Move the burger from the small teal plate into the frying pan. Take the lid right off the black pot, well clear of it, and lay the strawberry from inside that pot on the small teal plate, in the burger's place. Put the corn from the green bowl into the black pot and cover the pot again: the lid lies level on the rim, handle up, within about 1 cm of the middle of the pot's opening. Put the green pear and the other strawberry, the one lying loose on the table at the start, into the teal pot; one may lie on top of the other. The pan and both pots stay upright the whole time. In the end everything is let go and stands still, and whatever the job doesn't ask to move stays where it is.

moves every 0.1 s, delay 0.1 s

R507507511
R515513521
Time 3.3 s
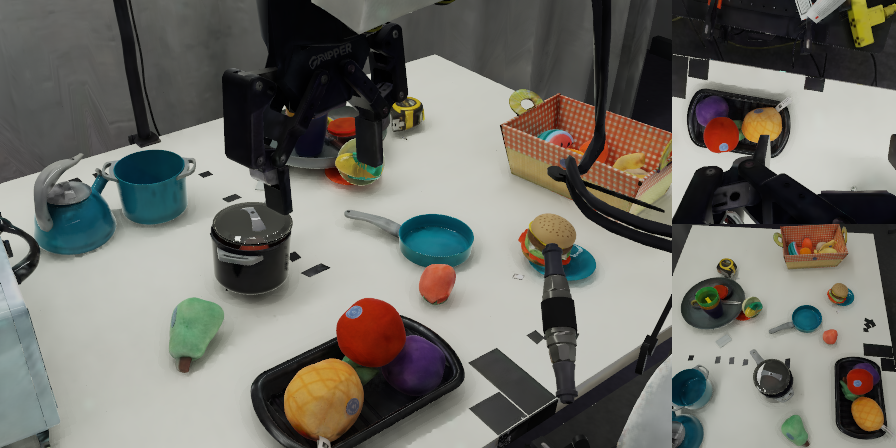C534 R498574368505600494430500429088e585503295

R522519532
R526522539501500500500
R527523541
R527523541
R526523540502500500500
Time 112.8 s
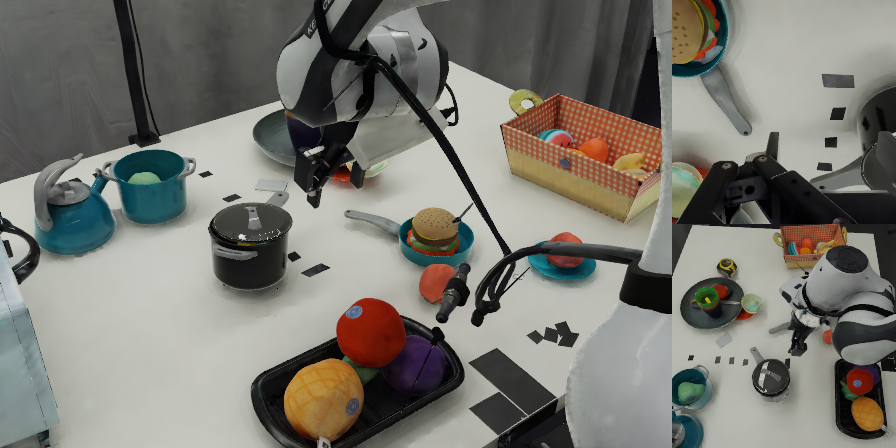C534 R499644478487597519423502437075e544516377

R547499472492500495500
R548499472492500495500
R549499473492500495500
R549499473493500494500
R536497479495500496500
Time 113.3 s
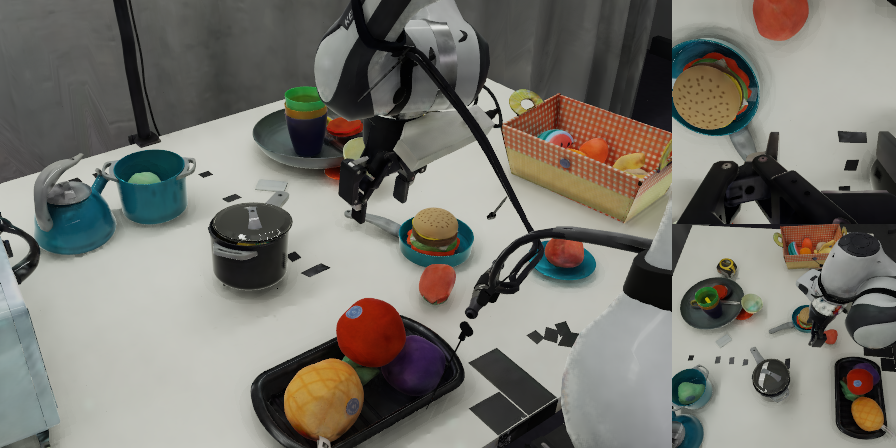C534 R514646470492599509424500436075e549512375

R533496480495500496500
R530496481495500496500
R531496481495500496500
R525496485497500497500
R523496486497500497500
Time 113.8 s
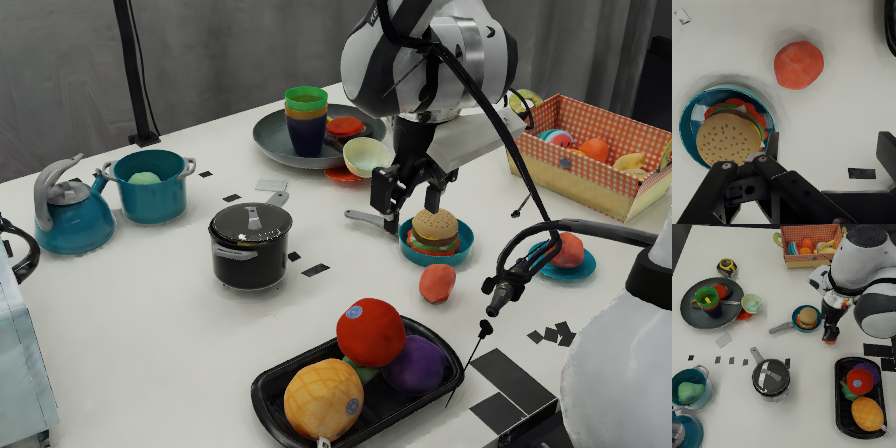C534 R524647465496600503424499435075e551510373

R521496487498500497500
R520496487497500497500
R519495488498500497500
R519495489498500497500
R518494490498500498500
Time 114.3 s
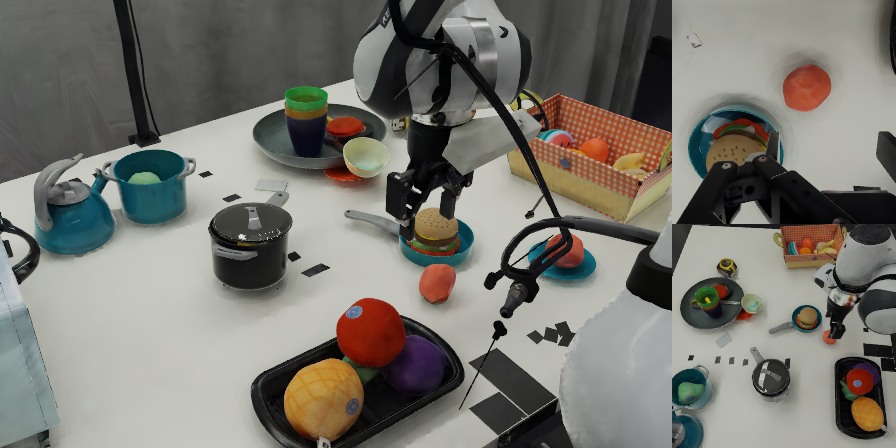C534 R529647463498600501424499435075e552510372

R518495489498500498500
R517495490
R514494491
R511494491
R509494492
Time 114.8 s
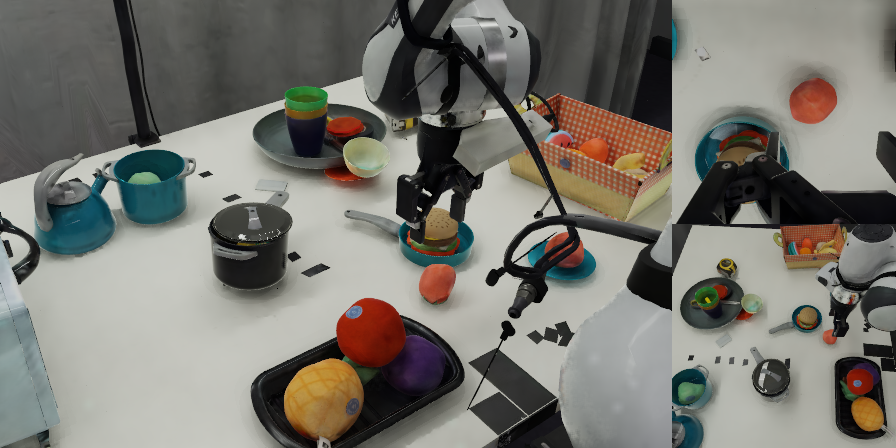C534 R532648462499600499424499435075e553509372

R509494493
R509494493
R508494493
R507494494
R505495496
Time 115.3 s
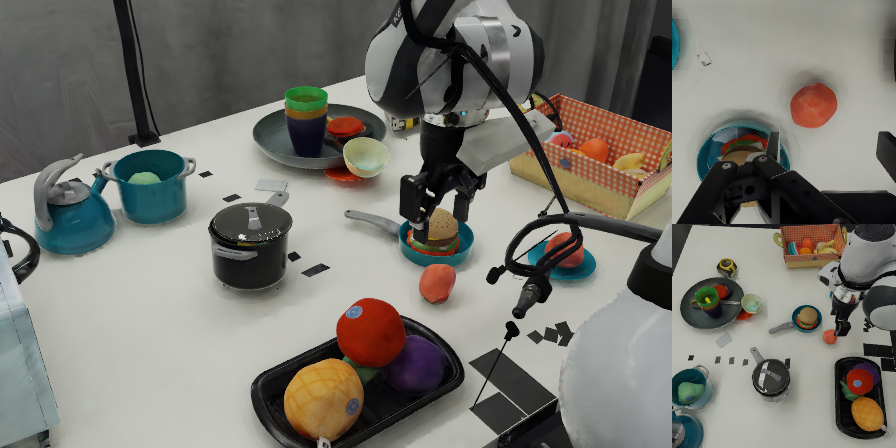C534 R533647461500600499424499435075e553508371

R503497498
hold
hold
R499502501
R499502501
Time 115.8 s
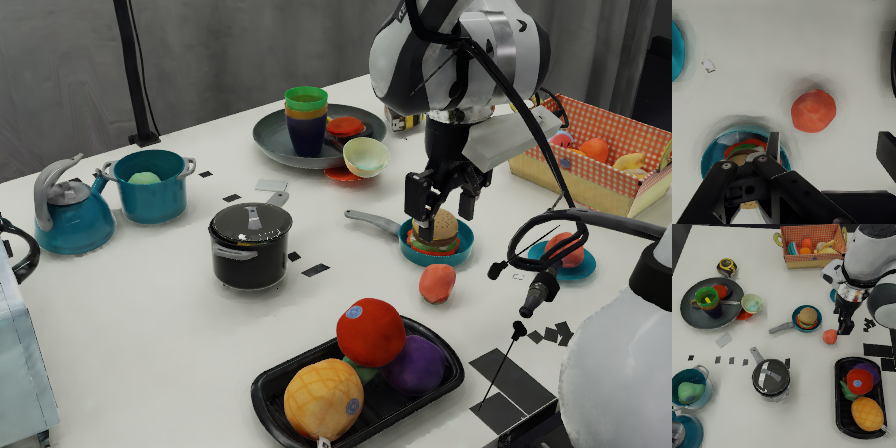C534 R535645459500600499424499435075e553508370

R499502502
R499502502
R499502502
R499502502
R499502502
R499502502
R499516502
R499531501
R499541502
R499546503
R499542503
R499534505
R499526506
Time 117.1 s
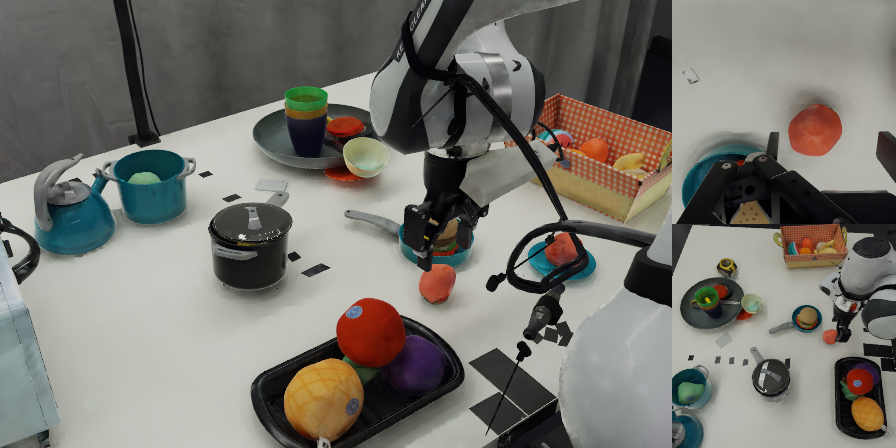C534 R535658458500600498424499434075e553512375

R499519508
R499513508
R499511508
R499511507
R498513507
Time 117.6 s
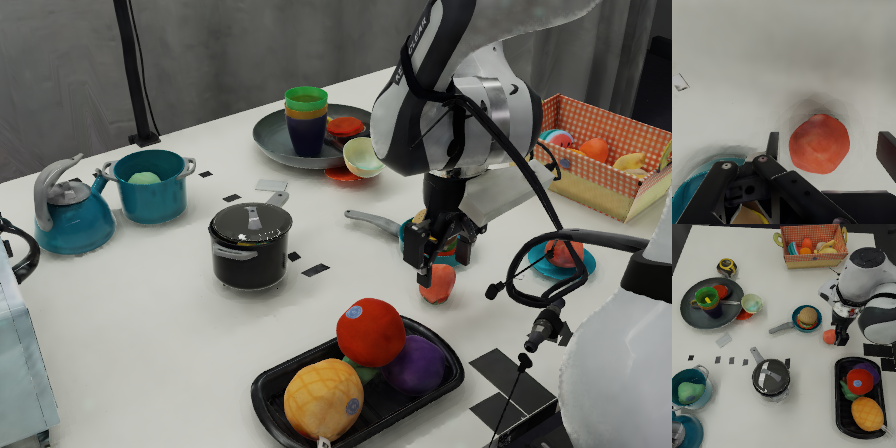C534 R535663458500600498424498434075e552515379

R498514507
R498514507
R498511507
R499508507
R499505507
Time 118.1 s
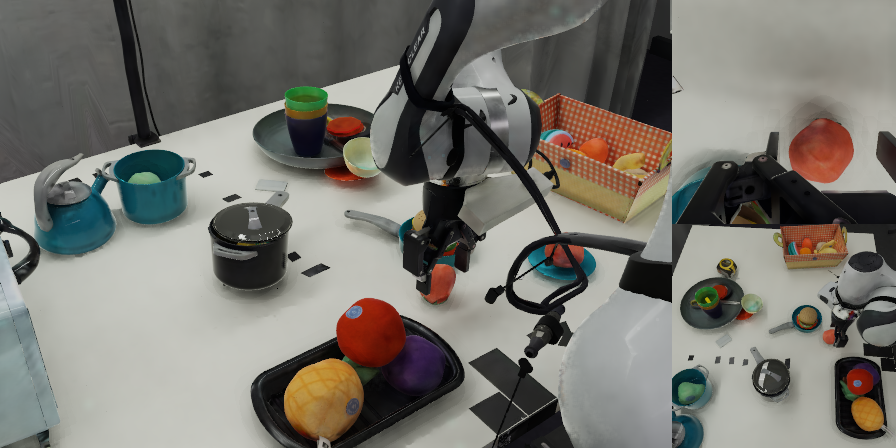C534 R535666458500600498425498434075e552517381

R499504507
R498504507501501499460
R498504507501501499460
R498504506501501499460
R498504504501501500460
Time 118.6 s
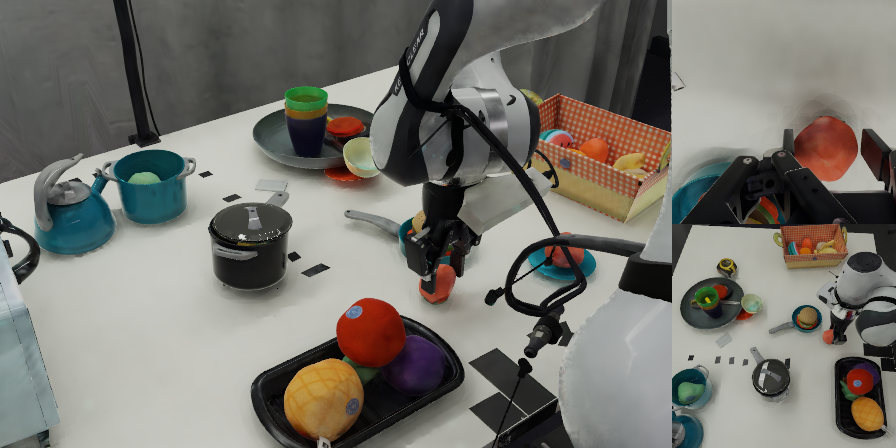C534 R535667459500600498425499434047e552517381

R499503502500501500461
R500502500500501500460
R500500500500501500460
hold
hold
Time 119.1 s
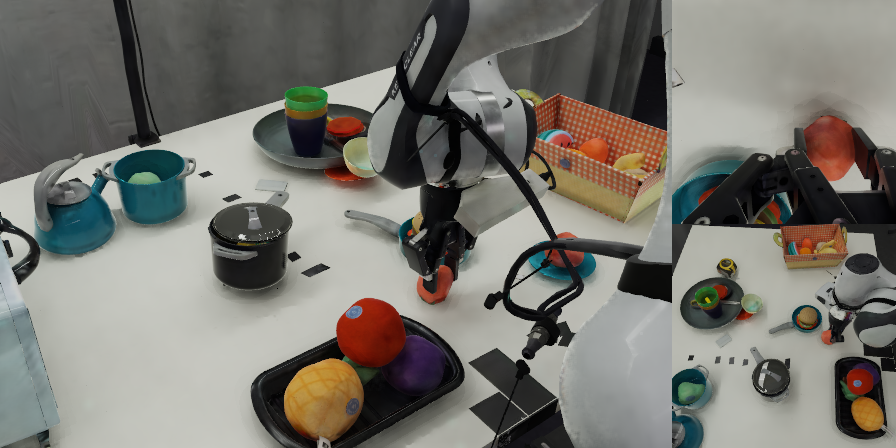C534 R534668460501600499424499435040e551518382

hold
R501485499
R500470499
R496457502
R492447502500500501490
R481448506502500502490
R471455509504500504490
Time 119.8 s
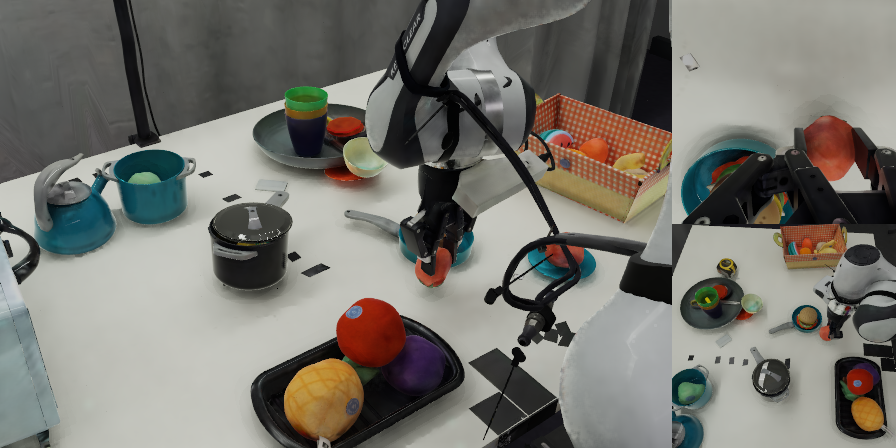C534 R533660463500600500424501435040e551516379

R462466512504501505490
R458474513504501506490
R457478516504501506490
R457480519505502507490
R456481522505502508490
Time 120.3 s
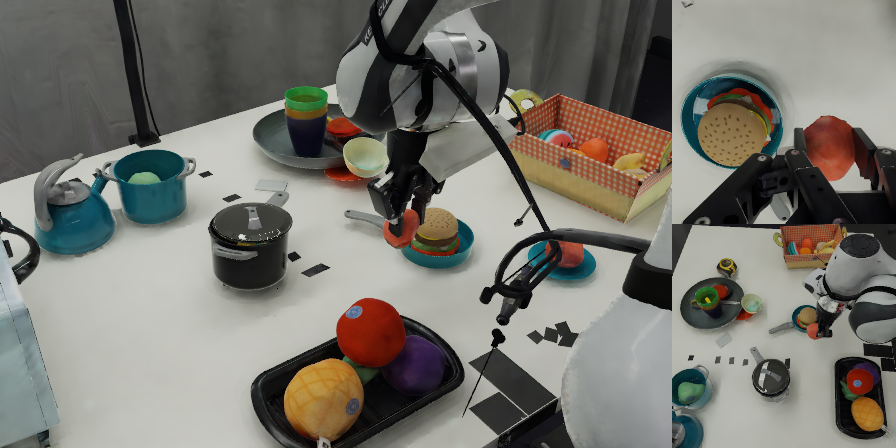C534 R521649470497600508424503435040e549513376

R456483523505502508490
R455485524505502509490
R454486525505502509490
R454487526505502509490
R453486526504502509490
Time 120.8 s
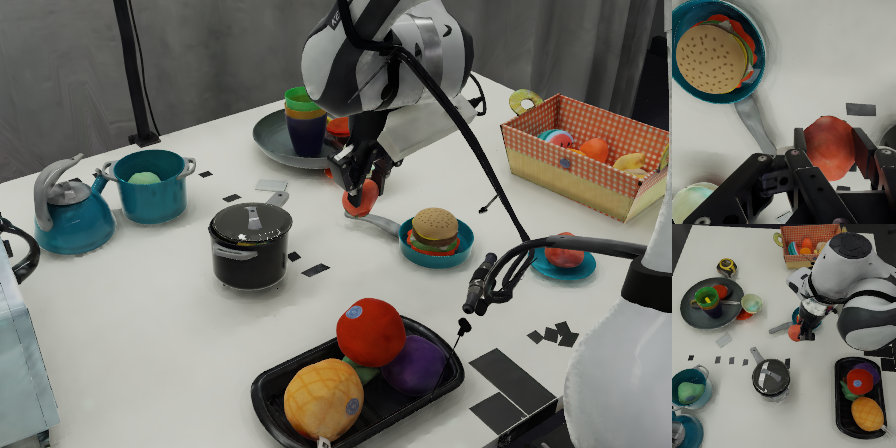C534 R507643479491598517423504436040e546515377

R453487526504502509490
R452487526505502509466
R452488525505503509469
R451489524505503509469
R450490524505502509469
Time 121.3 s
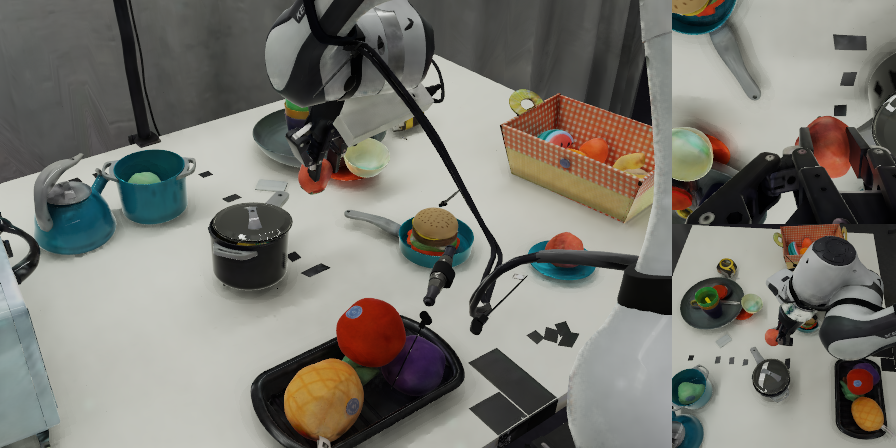C534 R492638488485596525422504437031e542519380

R450491524505502509490
R451492524505502509490
R451494524505502509490
R451495523505502509490
R450496523505502508490
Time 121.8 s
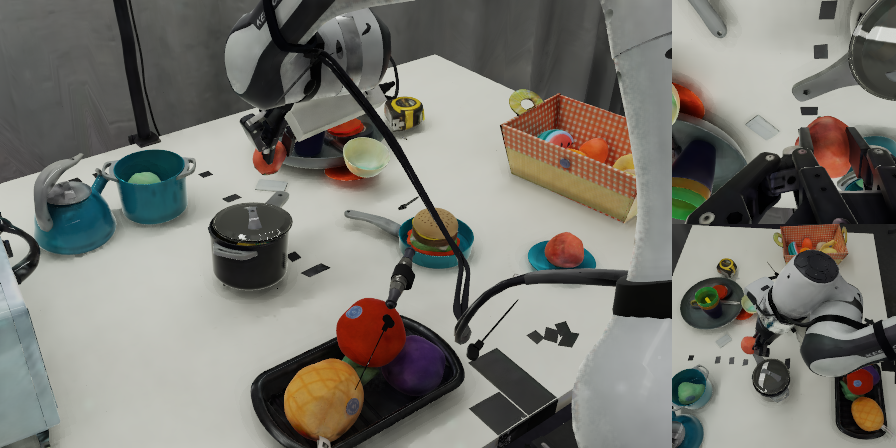C534 R474636496479592533421504438031e536524383

R450497522505502508490
R450497523505502508490
R451497523506502508490
R452497524506502508490
R452498524506502507490
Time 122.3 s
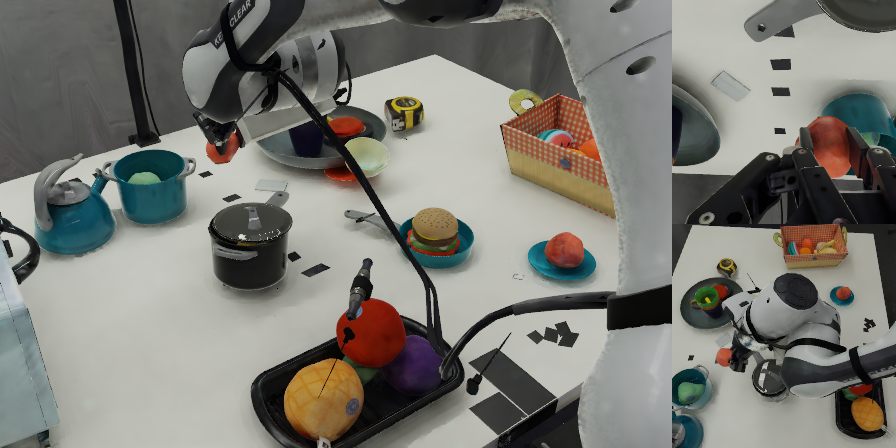C534 R457635502472588540421502439031e529533386

R452498524506502507490
R452497524506502507490
R451497525507502508490
R452497526507502508490
R452497526507502508490
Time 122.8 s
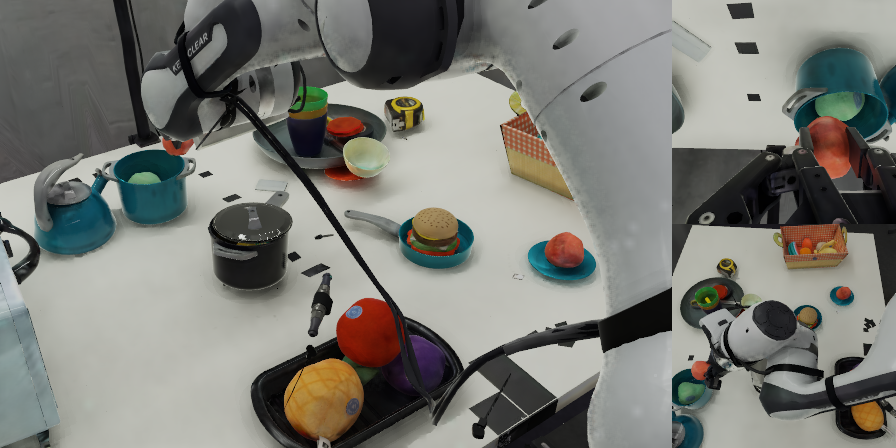C534 R439636508467582546420502440031e521545388

R456504525506502507490
R460509524506502507490
R472518521504501505490
R482524517503501504490
R492526514501501503490
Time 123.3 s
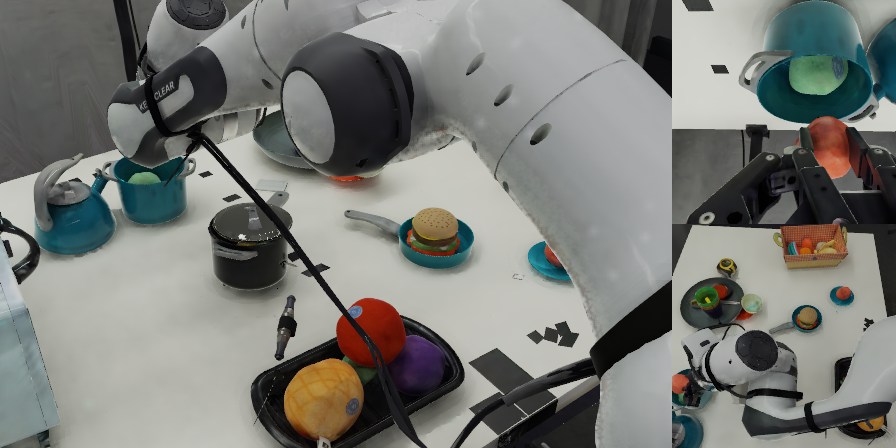C534 R424640512462577552420501440031e514562389

R498522512
R500516511
R501510510
R502506509
R502504508
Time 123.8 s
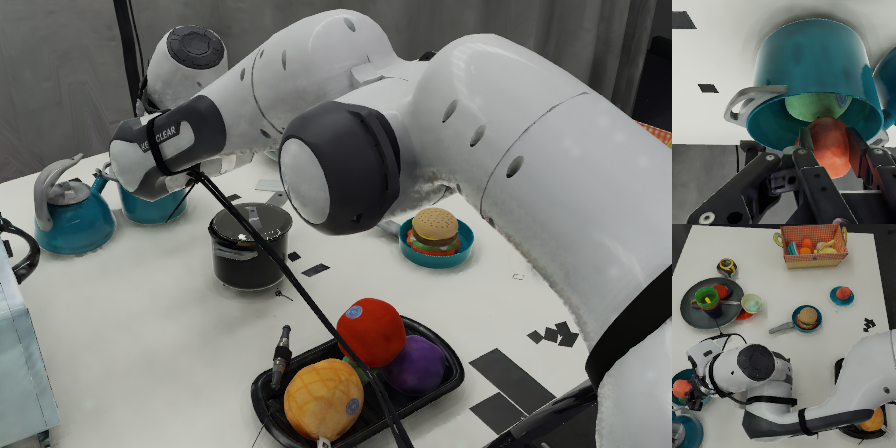C534 R423650514462576553420501440031e513574390

R503504508
R503502507
R504504507
R504505506
R505505506
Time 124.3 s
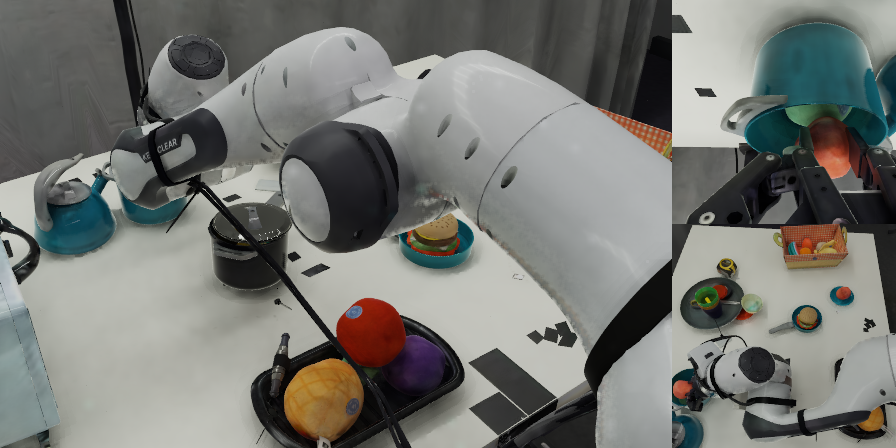C534 R422652514461575553420501440031e513578390

R505505505
R505504505
R506504504
R506504504
R506503504498502500529
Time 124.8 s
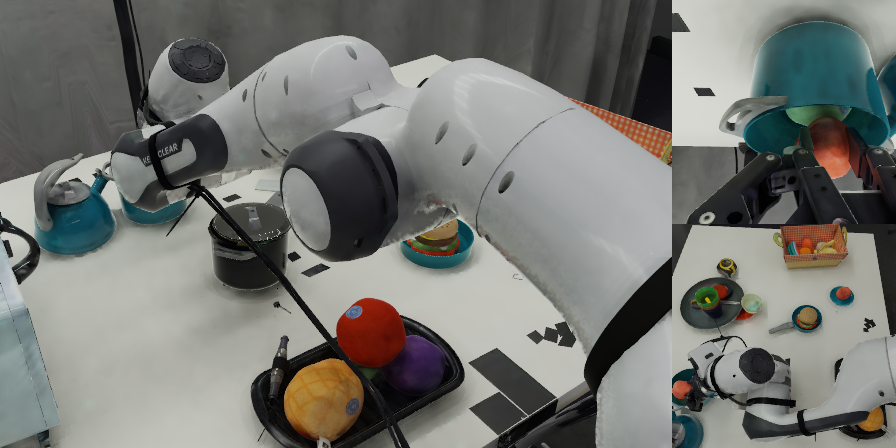C534 R422653515461575554420501440031e513580390

R506503504498502500529
R506503503498501500529
R503500503499501501519
R499495502500500502506
R496493501
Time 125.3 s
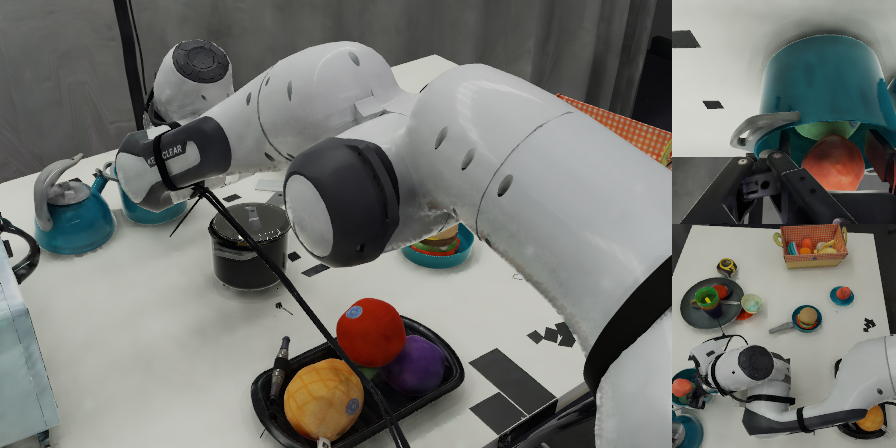C534 R424655516463576553418500442060e514582390

R496494500
R497496499
R497499498
R498500497
R498500497
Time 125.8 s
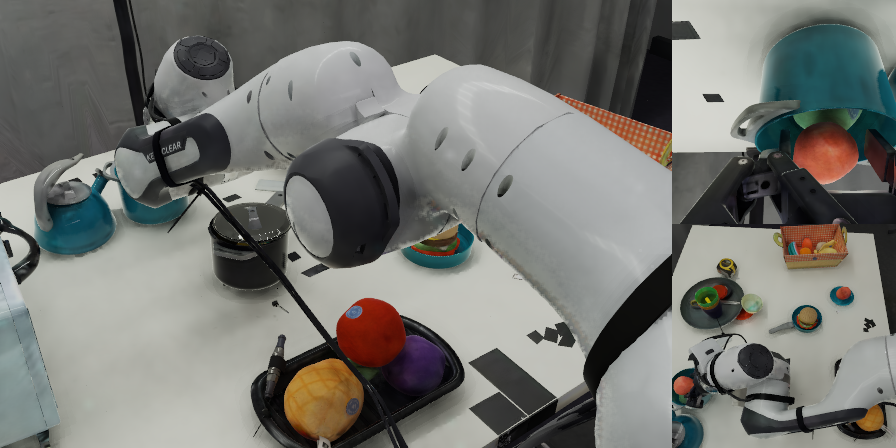C534 R424654516462576553418500442059e514582390

R499500498
hold
hold
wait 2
R506489493
R510478487
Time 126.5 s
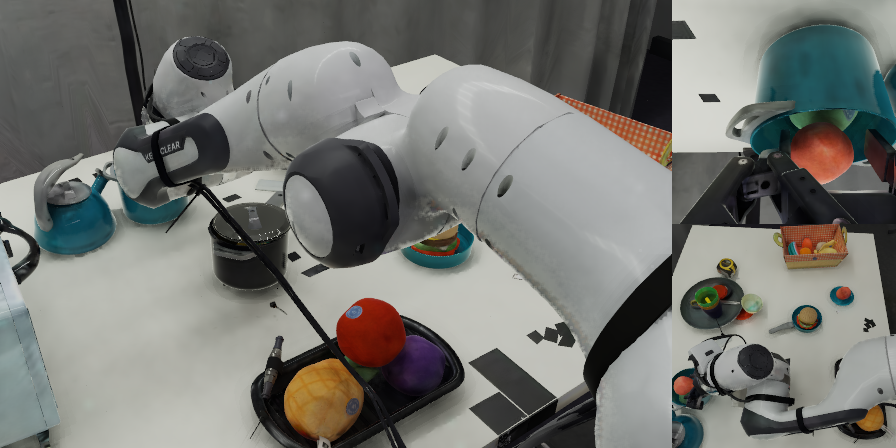C534 R423654516461575553419499441059e514580390

R516469480499500499529
R520462473497500497529
R524459468493500494526
R527460464490500492512
R528463462488500491500
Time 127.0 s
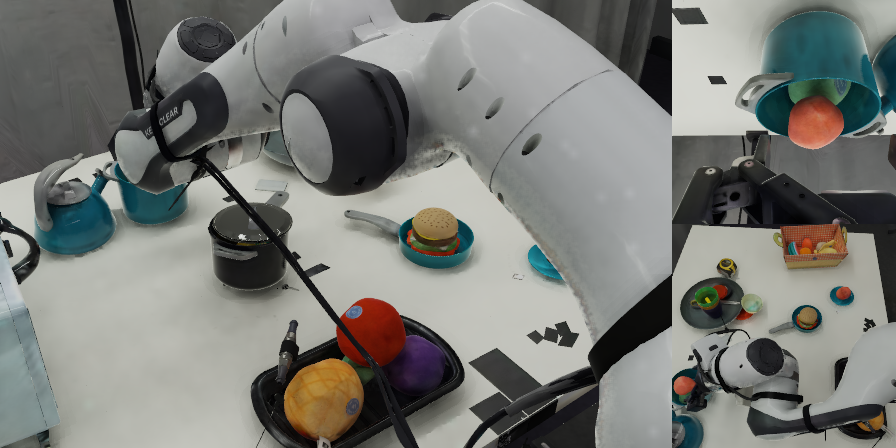C534 R426643512461575553419500441088e514562389

R530466462487500490500
R530468463487500490500
R530469464488500490500
R523478473491501493500
R517487481494501496500
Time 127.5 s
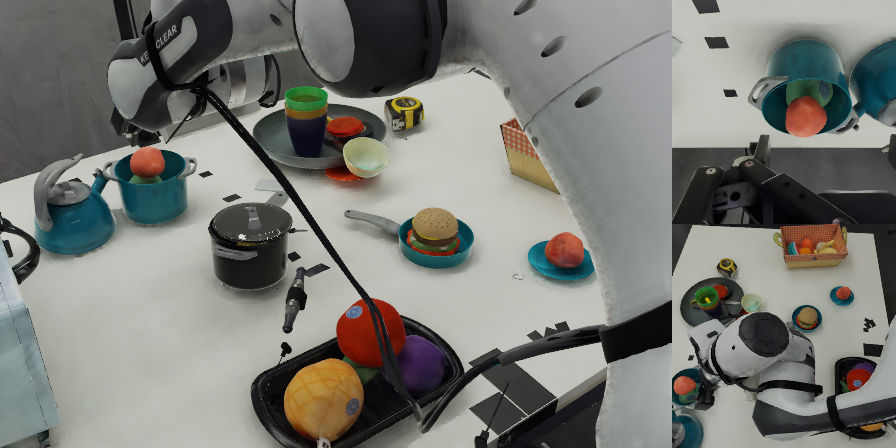C534 R433631501468585542419500441088e518542385

R512496489497501497500
R509502494498501498500
R507503497
R506500498
R505498500
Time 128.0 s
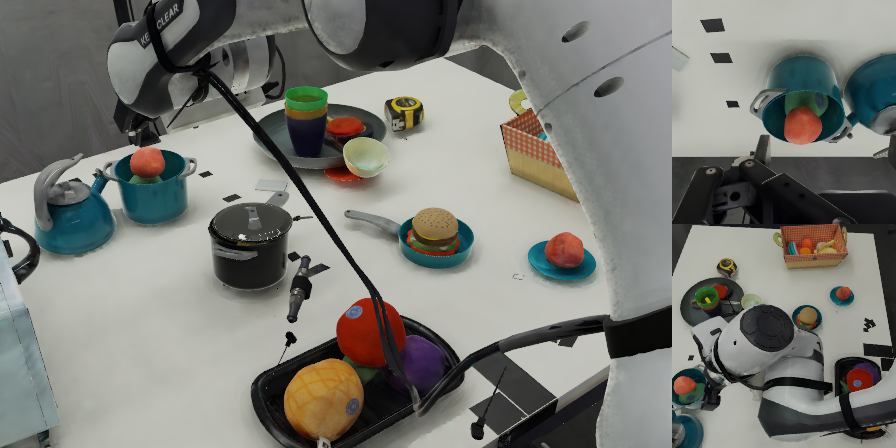C534 R435629497470587539419499441088e519537382

R505496500
R504496500
R504497500
R502499500
hold
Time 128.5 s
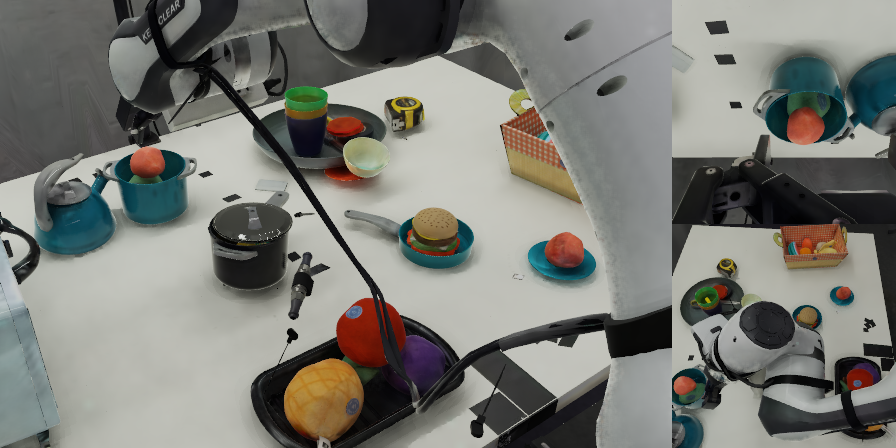C534 R436628497471587539419500441088e519536382

hold
hold
hold
hold
hold
hold
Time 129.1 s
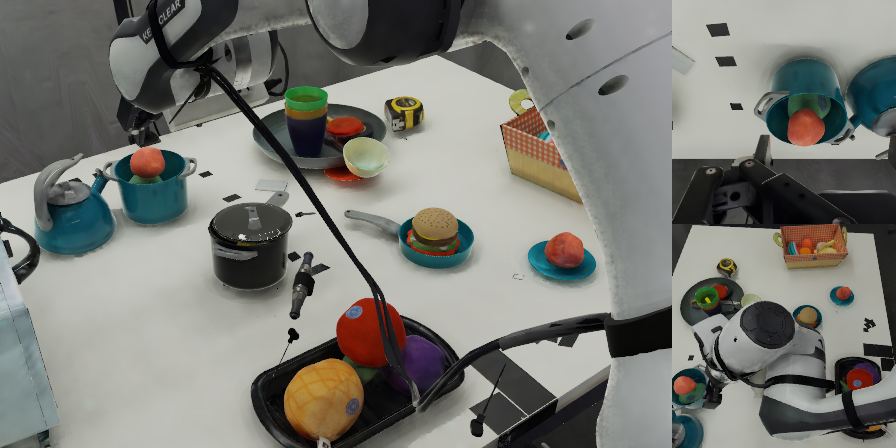C534 R437629497471588539419500441088e519535382

hold
hold
hold
hold
hold
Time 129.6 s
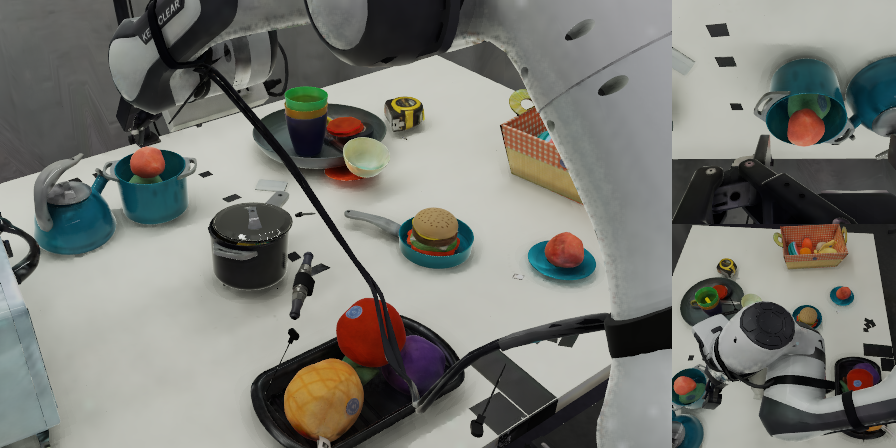C534 R437629497472588539419500442088e519535382

hold
hold
hold
hold
hold
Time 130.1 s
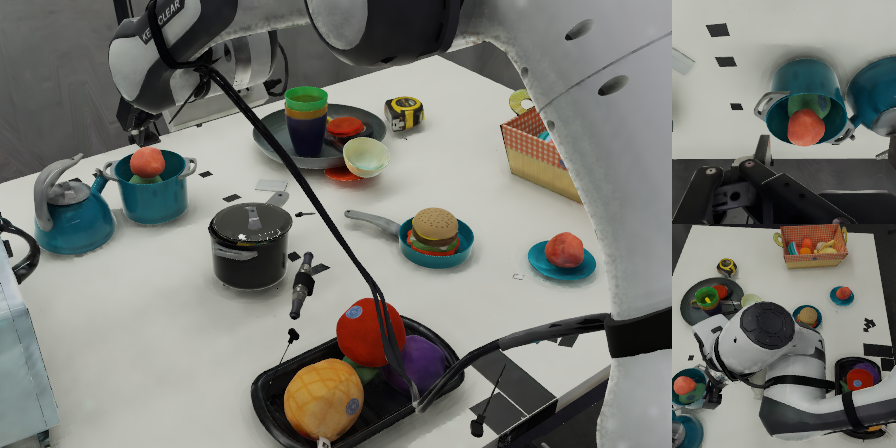C534 R437629497472588539419500442088e519535382

hold
hold
hold
hold
hold
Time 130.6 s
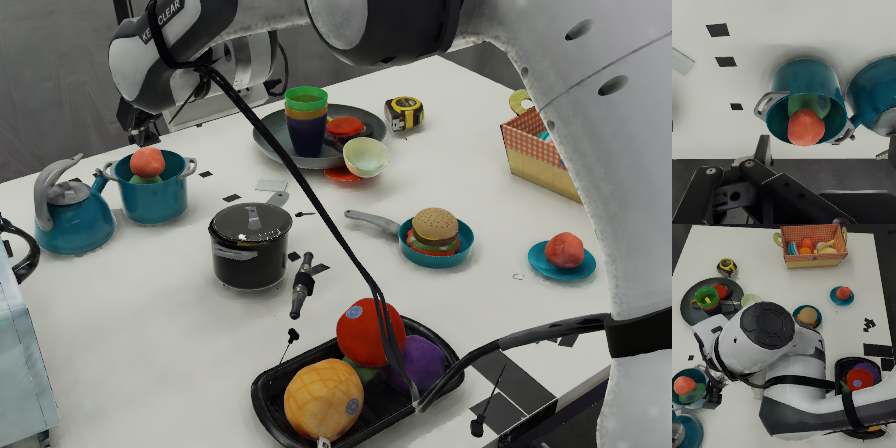C534 R437629497472588539419500442088e519535382

done
